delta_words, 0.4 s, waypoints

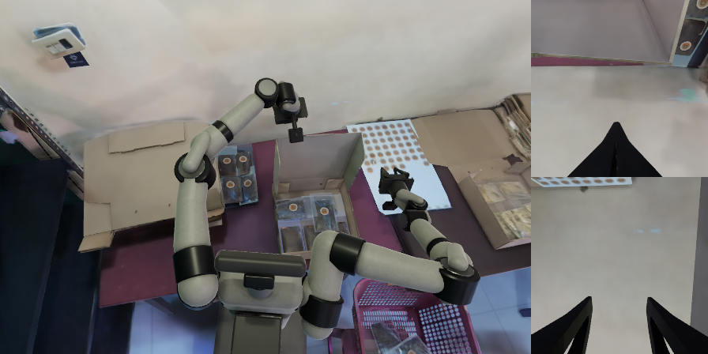R 443 962 608, 0 33 94, -100 0 0, 44. L 77 826 719, -5 95 31, -98 1 -19, 0. Camera 1263, 1 86 52, 100 -1 0

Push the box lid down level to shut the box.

R right 5 down 1 away 1 cw 1 open 1 L right 5 down 22 away 6 tipnear 3
